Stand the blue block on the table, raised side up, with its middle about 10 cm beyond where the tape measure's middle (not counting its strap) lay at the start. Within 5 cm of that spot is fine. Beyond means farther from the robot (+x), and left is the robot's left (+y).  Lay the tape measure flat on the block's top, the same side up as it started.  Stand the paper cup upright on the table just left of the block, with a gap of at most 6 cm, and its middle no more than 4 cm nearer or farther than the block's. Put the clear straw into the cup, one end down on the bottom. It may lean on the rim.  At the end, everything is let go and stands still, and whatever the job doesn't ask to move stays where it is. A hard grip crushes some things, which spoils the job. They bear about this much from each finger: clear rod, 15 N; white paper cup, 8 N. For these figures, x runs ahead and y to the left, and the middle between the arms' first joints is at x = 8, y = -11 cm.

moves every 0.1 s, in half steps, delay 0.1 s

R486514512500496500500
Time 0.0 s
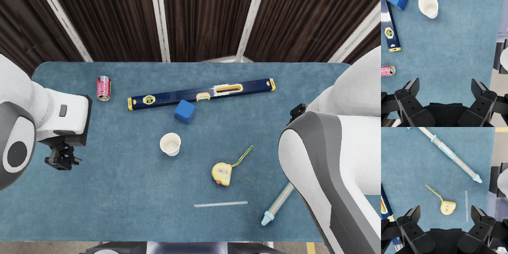C569 R560638288498600499497498400085e560552171 L435637289501600502500502400085e435554169

R470526526500492500500
R456540538500488500500
R453542542500486500500
R457536540500486500500
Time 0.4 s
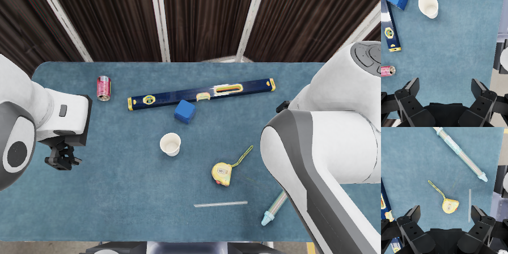C569 R554644293498600498504498400085e561550178 L435637289501600502500502400085e435554169

R457536540500482500500
R457538540502480501500
R453540542502480501500
R473524526500488500500
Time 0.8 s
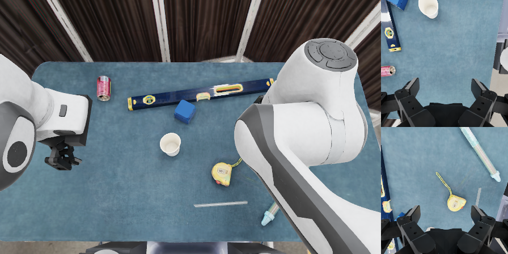C569 R545652300499600499518499402085e561546190 L435637289501600502500502400085e435554169

R472524527500488500500
R466528533500480500500
R452544541500476500500
R452546544500476500500
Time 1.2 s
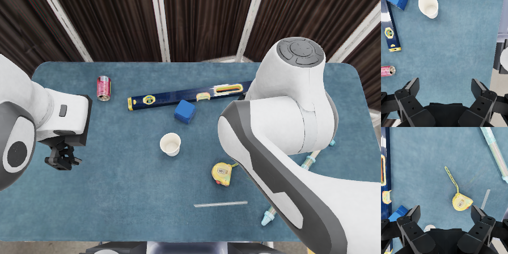C569 R538658306499600499531499405085e559545200 L435637289501600502500502400085e435554169

R458538542502476501500
R458536538500478500500
R457540540500476500500
R458540542501474498500
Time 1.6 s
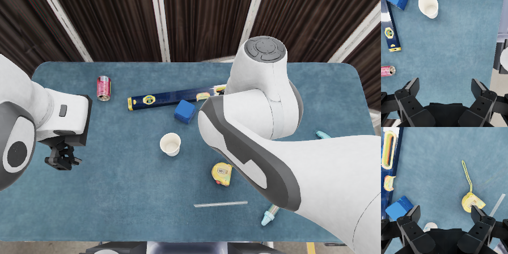C569 R529666314499600499547499412085e556546215 L435637289501600502500502400085e435554169

R459536541501476498500
R456538538501478498500
R456540541500478500500
R455542543500476500500
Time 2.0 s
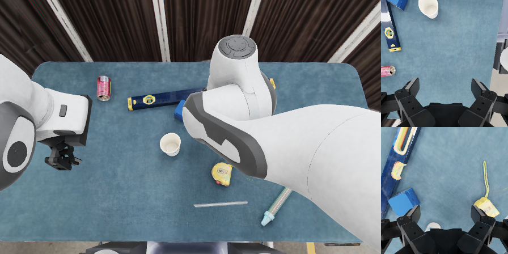C569 R520674322500600499562500422085e553549228 L435637289501600502500502400085e435554169

R455540543500478500500
R455538543502480501500
R456540541500478500500
R474526527501488498500
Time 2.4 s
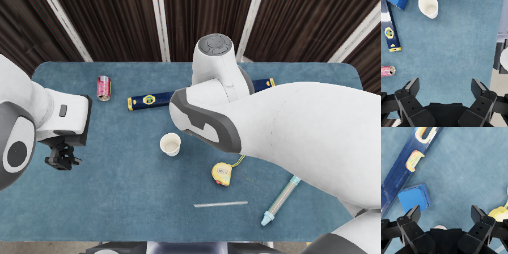C569 R511682330499600499574500433085e549554240 L435637289501600502500502400085e435554169

R473526526501490498500
R470524526501486498500
R461534533500486500500
R478526524500492500500
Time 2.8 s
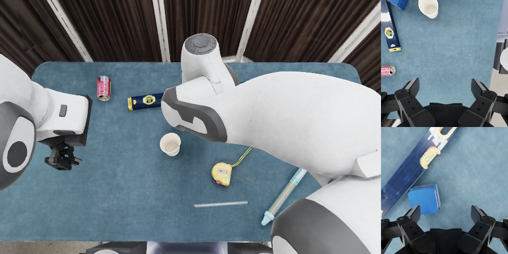C569 R504688336500600500580500440085e546558247 L435637289501600502500502400085e435554169

R487514518500496500500
R484510514500494500500
R481516516
R486518512500496500500
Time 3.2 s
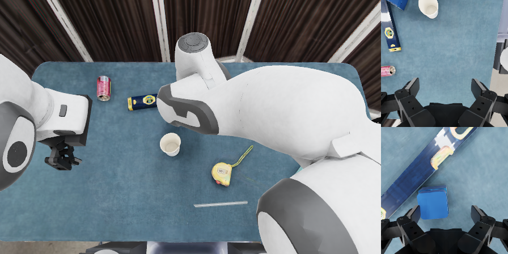C569 R501691339500600500583500443085e544562252 L435637289501600502500502400085e435554169

R491510511
R492506505
R491508506500498500500
R491510506
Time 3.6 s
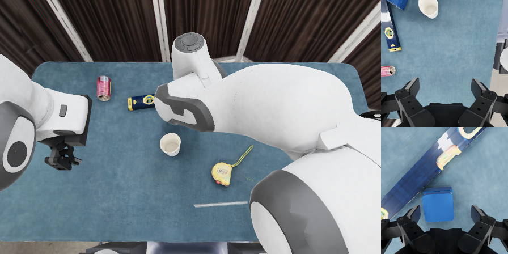C569 R499693341500600500583500445085e543564254 L435637289501600502500502400085e435554169

R489510510500496500500
R490510508
R494506506
R498502503
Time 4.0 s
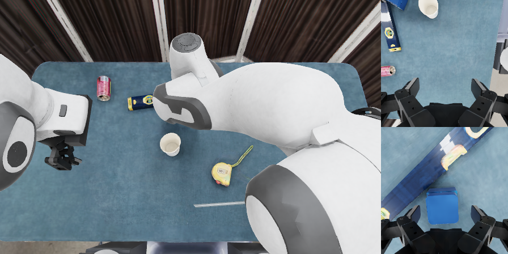C569 R497695342499600500585500447085e542565256 L435637289501600502500502400085e435554169

hold
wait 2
R497514498501494498500
R491526495501488498500
R490534494500490500500
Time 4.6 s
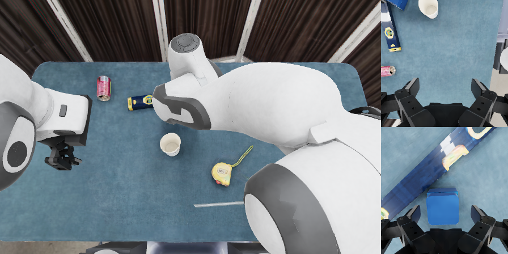C569 R496696342500600500586500449085e542566257 L435637289501600502500502400085e435554169

R493530496
R496522500
R497518501
R497516501
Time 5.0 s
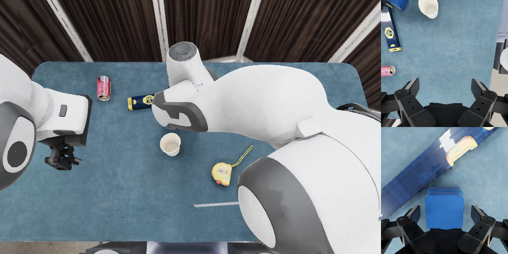C569 R495702341500600499588500452085e541569259 L435637289501600502500502400085e435554169

R499514502
R499514502
R499514502
R501514503
